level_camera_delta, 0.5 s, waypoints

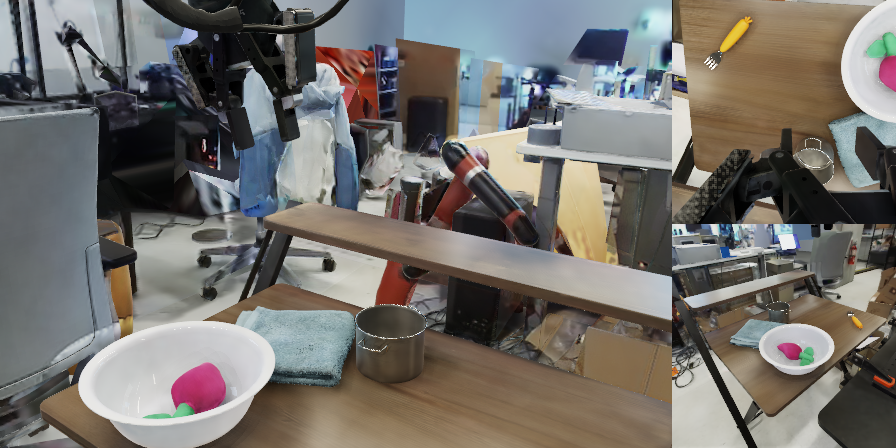R -63 89 528, 21 97 -9, -84 23 50, 50. Camera 425, 0 31 95, 100 0 0

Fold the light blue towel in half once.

R420617651492472484499
